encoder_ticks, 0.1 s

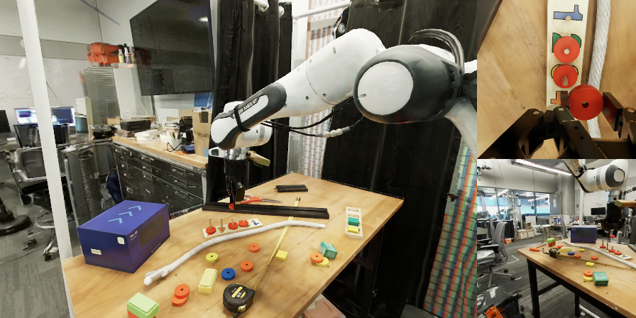R joints 5 29 -10 -89 8 118 -74, 692 -29 108, 2 4 -100, -91 41 0, 36. Camera 125 469 470, 71 -66 -25, -68 -73 -3
2101,2374,1938,1031,2143,3392,1209,36

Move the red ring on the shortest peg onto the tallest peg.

2130,2442,1940,1137,2122,3341,1270,21
